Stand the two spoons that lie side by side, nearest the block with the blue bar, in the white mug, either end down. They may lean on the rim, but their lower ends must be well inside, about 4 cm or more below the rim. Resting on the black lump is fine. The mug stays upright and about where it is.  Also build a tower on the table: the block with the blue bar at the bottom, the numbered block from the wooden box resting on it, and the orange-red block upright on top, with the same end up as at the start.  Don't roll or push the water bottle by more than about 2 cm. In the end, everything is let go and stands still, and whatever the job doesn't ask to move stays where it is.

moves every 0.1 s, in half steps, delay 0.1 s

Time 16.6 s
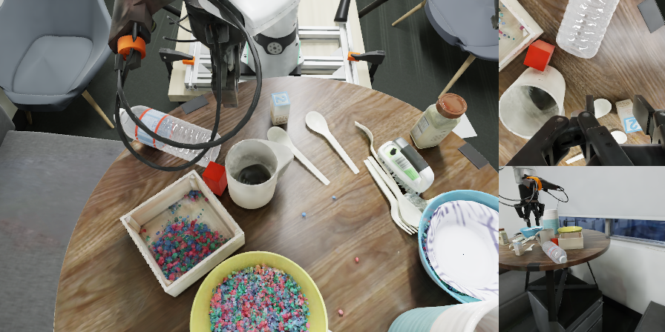C563 R492598331503600501504498600043e513523447

R491494414487524492500
R489498398485526494500
R488524404488520494500
R493546418492514496500
R497558432495510496500
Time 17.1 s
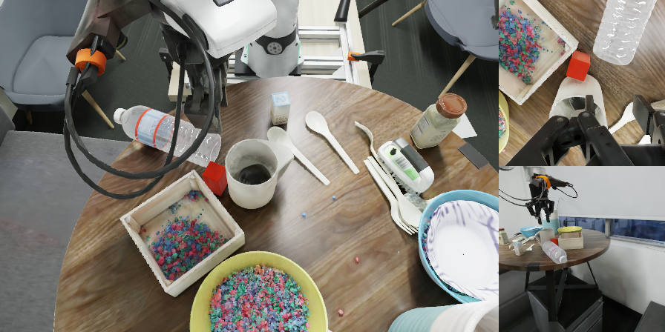C563 R488598318504600494514505599043e513522439

R502544453496510495500
R508538467496508495500
R509532476494508495500
R510528480494506495500
R511530484494506495500
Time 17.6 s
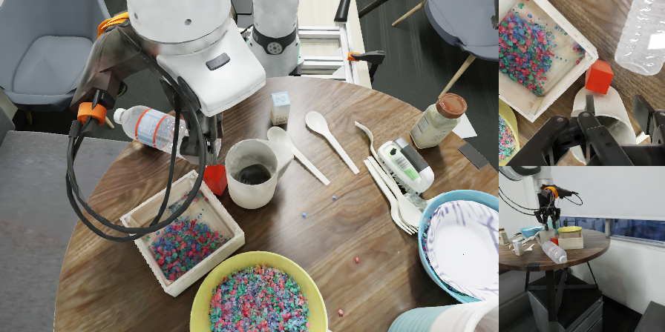C563 R486606312504600495516504599043e512521430

R512528489494506495500
R513528490494506495500
R514526492495504496500
R515524494495504496500
R515524494495504496500
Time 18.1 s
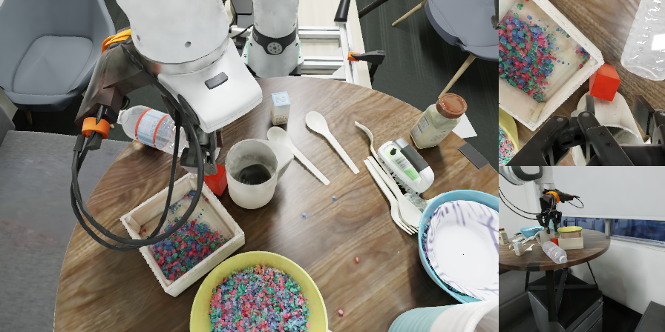C563 R486611310504600495516504599043e512522428

R514518495494504495500
R514514495494504495500
R514508495494504495500
R514506495494504495500
R515504494494504495500
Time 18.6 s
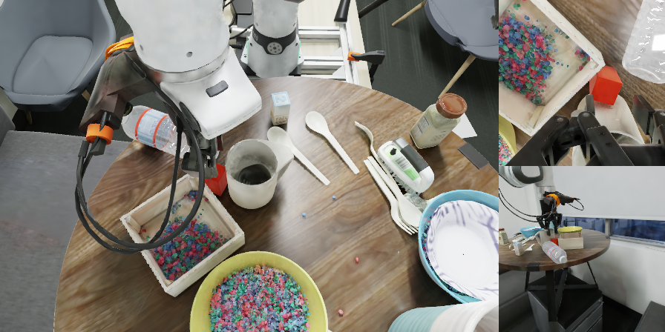C563 R486613310504600495517504599043e512522428

R514504495494504495500
R512504496495502496500
R510502500
R507500502
R505496504
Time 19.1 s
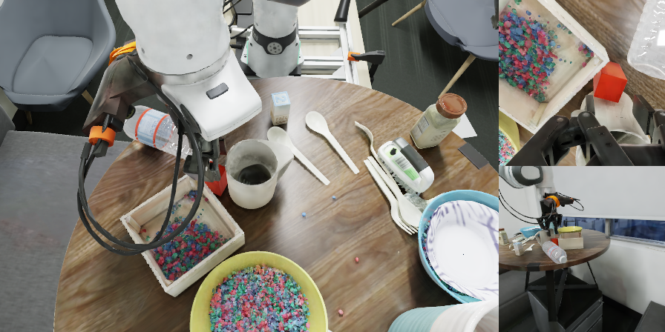C563 R487614309506600492518506598043e512522428

R505494504
R504494502
R504498502
hold
hold
